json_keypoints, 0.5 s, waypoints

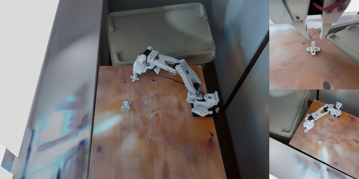R 272 -161 56, 30 -17 -94, -38 -93 5, 23. Camera 267 555 915, 1 -58 -82, -100 -2 0
{"arm": {"points": [236.5, -140.6, 169.1, 280.1, -141.6, 55.2, 264.1, -181.2, 57.5]}}

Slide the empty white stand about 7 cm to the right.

{"arm": {"points": [236.3, -139.9, 150.4, 281.1, -141.2, 37.0, 264.8, -181.2, 39.2]}}
